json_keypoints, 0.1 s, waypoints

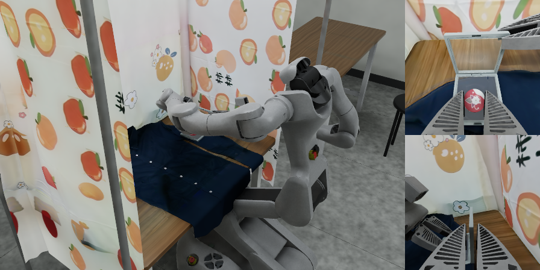R 523 -242 106, 97 6 -23, 1 -98 -21, 22. L 581 -155 27, 2 -58 -81, -100 -3 0, 44. Camera -527 1276 1236, 49 -67 -56, -81 -59 0
{"right": {"points": [406.2, -249.3, 134.0, 522.4, -221.0, 110.4, 523.0, -262.4, 101.7]}, "left": {"points": [579.0, -85.1, 124.3, 548.9, -155.8, 26.8, 612.8, -154.0, 26.7]}}

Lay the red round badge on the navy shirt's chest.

{"right": {"points": [406.5, -250.4, 133.2, 522.7, -221.2, 109.9, 523.3, -264.2, 100.9]}, "left": {"points": [579.2, -82.8, 124.6, 552.4, -152.9, 26.6, 610.2, -151.4, 26.8]}}
